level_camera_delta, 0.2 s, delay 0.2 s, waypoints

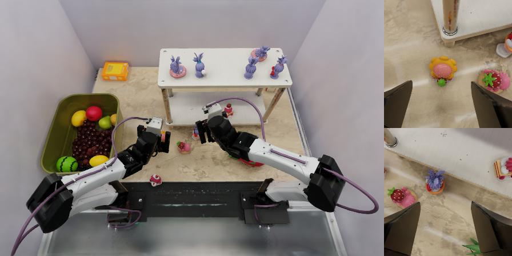R 78 785 435, -31 54 78, 92 -4 39, 75. L -143 850 423, 21 47 86, 97 0 -24, 84. Camera 954, 1 87 49, 100 -1 0

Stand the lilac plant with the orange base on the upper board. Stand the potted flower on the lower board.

R470530507508501507501 L499499501500501501500
